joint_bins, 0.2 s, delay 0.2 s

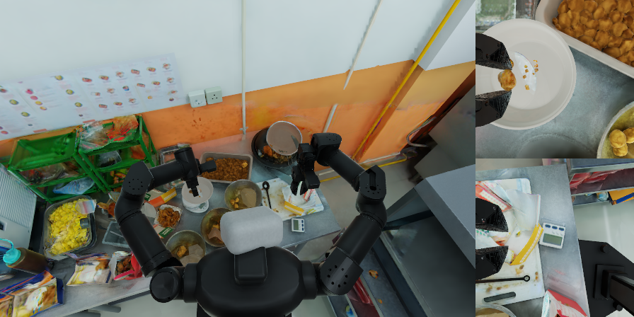R joints -100 -46 106 -74 -15 -69 94, 410 -260 194, -22 -2 -97, -10 99 0, 19. L joints 72 143 57 -92 60 60 -36, 487 250 84, -1 1 -100, -94 -34 1, 28. Camera -114 29 1268, 56 -1 -83, -2 -100 -1

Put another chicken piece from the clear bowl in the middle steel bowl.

128 128 128 128 128 128 128 54 135 122 140 138 248 132 250 63
